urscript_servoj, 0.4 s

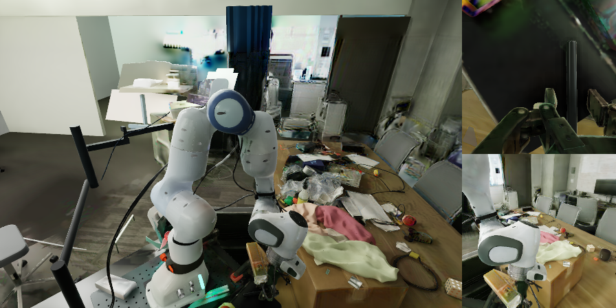R joints 7 14 -43 -164 19 156 -24, 183 -188 277, -27 16 -95, 50 87 0, 40. Camera -234 -537 1097, 56 70 -44, 78 -62 0
servoj([0.1306, 0.2496, -0.7436, -2.8607, 0.3287, 2.7312, -0.4125])
rq_move(139)

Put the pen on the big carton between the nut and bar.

servoj([0.1298, 0.2419, -0.7406, -2.8712, 0.3312, 2.7468, -0.4154])
rq_move(254)
